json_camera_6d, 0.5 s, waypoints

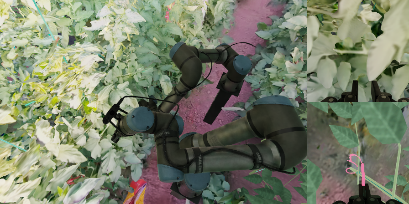R -149 89 1487, -11 14 98, -21 -97 11, 1. L -157 126 825, -40 23 89, 50 -76 42, 22. Camera 1715, 0 -50 -86
{"right": {"position": [-0.149, 0.089, 1.487], "rotation": [-0.971, 0.195, -0.137, -0.211, -0.971, 0.110], "gripper": 0.001}, "left": {"position": [-0.157, 0.126, 0.825], "rotation": [-0.767, -0.612, -0.192, 0.498, -0.757, 0.423], "gripper": 0.022}}

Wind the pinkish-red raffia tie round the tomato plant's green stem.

{"right": {"position": [-0.231, 0.010, 1.522], "rotation": [-0.797, 0.577, 0.178, -0.580, -0.814, 0.041], "gripper": 0.000}, "left": {"position": [-0.157, 0.126, 0.825], "rotation": [-0.767, -0.612, -0.191, 0.498, -0.757, 0.423], "gripper": 0.022}}
